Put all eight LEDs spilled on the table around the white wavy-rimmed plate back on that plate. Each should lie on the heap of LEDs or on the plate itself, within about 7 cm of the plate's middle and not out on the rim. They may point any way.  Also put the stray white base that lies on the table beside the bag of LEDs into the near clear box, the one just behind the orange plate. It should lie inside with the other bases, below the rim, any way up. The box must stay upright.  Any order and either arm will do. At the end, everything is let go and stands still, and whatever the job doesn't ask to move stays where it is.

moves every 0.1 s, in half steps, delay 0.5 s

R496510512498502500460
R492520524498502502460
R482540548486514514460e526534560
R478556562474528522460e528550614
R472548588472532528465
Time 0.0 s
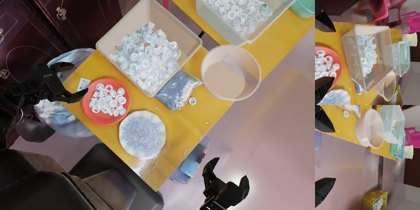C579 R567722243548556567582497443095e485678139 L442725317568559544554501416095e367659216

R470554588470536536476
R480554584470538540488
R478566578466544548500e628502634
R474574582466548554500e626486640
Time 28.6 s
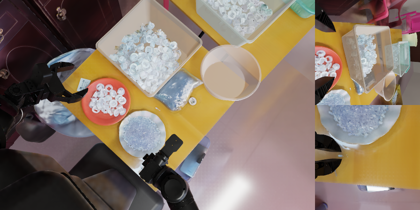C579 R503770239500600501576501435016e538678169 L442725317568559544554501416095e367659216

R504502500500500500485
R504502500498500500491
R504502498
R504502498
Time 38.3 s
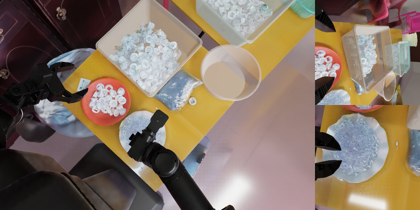C579 R490759256493600503590507457023e542674191 L442725317568559544554501416095e367659216

R496504444500444496500
R498504450502454496500e504500494
R498504458500474498500e502506484
R492504464498490502500
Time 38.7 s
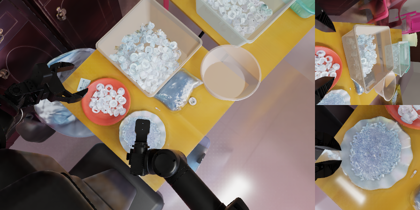C579 R490760244497600500600503506023e547669195 L442725317568559544554501416095e367659216

R498504480
R496502490
R496500496
R496500496
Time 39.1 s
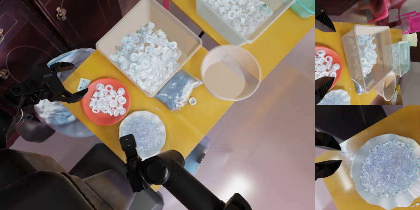C579 R490761234500600500593500538023e549667196 L442725317568559544554501416095e367659216

R496500496
R498500496
hold
hold
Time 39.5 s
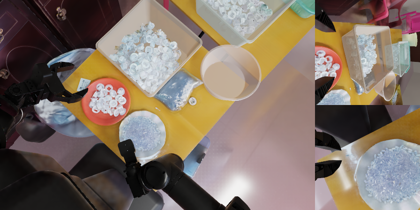C579 R490761232500600500592500539023e549667194 L442725317568559544554501416095e367659216

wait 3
R498512506500496500500
R498522512500490500500
R498530512500488500500
R502536514502488498500
R504534508500494498500
R502526504
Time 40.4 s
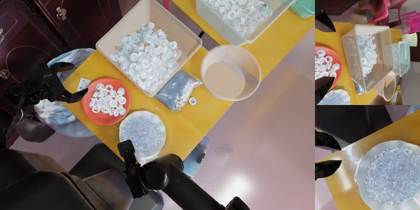C579 R490762232500600500592500540023e549668195 L442725317568559544554501416095e367659216

R502518504
R498514502
R498508502500500500478
R498502502500500500478
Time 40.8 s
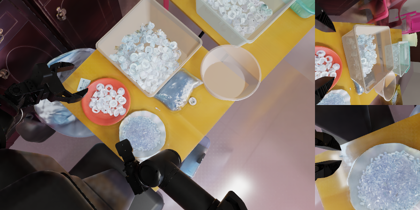C579 R489768233500600500588500547023e546668197 L442725317568559544554501416095e367659216

R502502502500500500485
R502500502e496506494
Re496506494
hold
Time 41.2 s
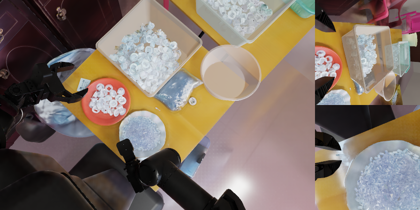C579 R489771233500600500588500547016e545669198 L442725317568559544554501416095e367659216

R500484506
R500470506502502500498
R496450530508504504498
R496436552512506506498
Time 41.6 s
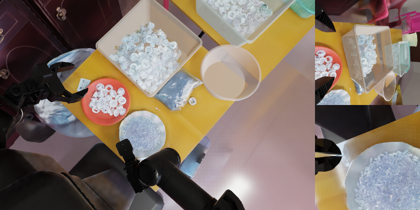C579 R489771233500600500588500548003e545669198 L442725317568559544554501416095e367659216

R494448590518508506498
R492468610520510508498
R490484606518510508498
R494496596514510506498e480504524
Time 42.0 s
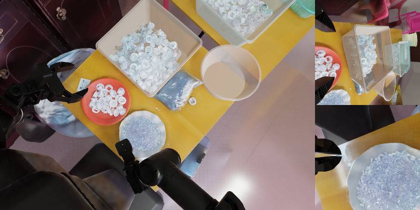C579 R489766234499600501589501546003e546669198 L442725317568559544554501416095e367659216

R494508574510506504498e476508520
R492514556508506504498
R494518532
R498518518
